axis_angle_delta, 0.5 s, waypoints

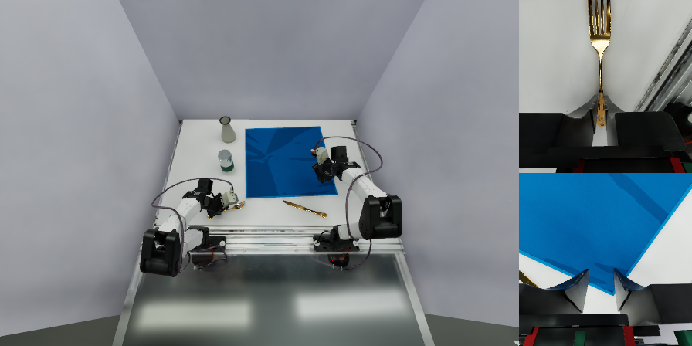R 316 -270 88, 50 22 -84, 57 -81 12, 40. L 153 242 18, 16 -43 -89, -93 -37 1, 11. Camera -181 43 972, 50 0 -86, 0 -100 0

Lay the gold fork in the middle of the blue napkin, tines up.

right position: -10.9 6.0 -1.7; rotation: -0.18 0.15 0.97 24.6; gripper: 4.0
left position: 0.0 0.0 0.0; rotation: -0.05 -1.00 0.03 0.2; gripper: 0.0
